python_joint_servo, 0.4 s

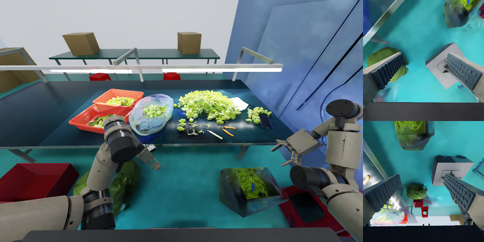R joints 164 -78 95 67 32 -136 -80, 450 -495 131, -1 38 -93, -100 -2 0, 76. L joints -122 -123 142 -105 1 133 -18, 417 137 149, 17 -15 -97, -65 -76 0, 76. Base. Head 0 41. Camera 121 0 679, 75 0 -66, -1 -100 0
right.servo_j([2.855, -1.366, 1.653, 1.176, 0.559, -2.382, -1.400])
right.gripper.move(0.076)
left.servo_j([-2.131, -2.139, 2.481, -1.833, 0.023, 2.327, -0.305])
left.gripper.move(0.076)
base.move(0.000, 0.000, 0.000)
head.move(0.000, 0.721)

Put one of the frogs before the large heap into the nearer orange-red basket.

base.move(0.019, -0.005, -0.003)
